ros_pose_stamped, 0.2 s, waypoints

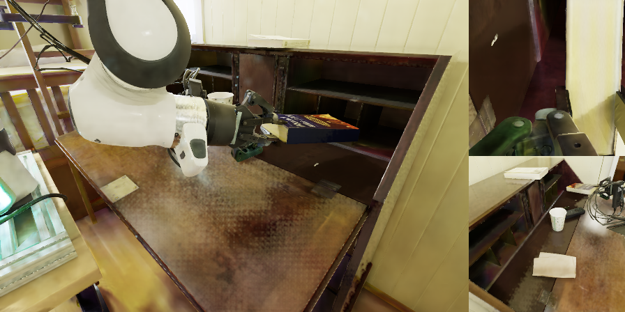R 458 -403 110, 91 -33 -24, 22 -8 97, 31. Camera 88 -655 286, 61 63 -48, 72 -70 0
pose: {position: {x: 0.4576, y: -0.4029, z: 0.1095}, orientation: {x: 0.645, y: 0.451, z: 0.355, w: 0.505}}
gripper: {position: 0.0308}

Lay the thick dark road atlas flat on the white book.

pose: {position: {x: 0.4574, y: -0.4024, z: 0.1102}, orientation: {x: 0.644, y: 0.455, z: 0.355, w: 0.503}}
gripper: {position: 0.0002}
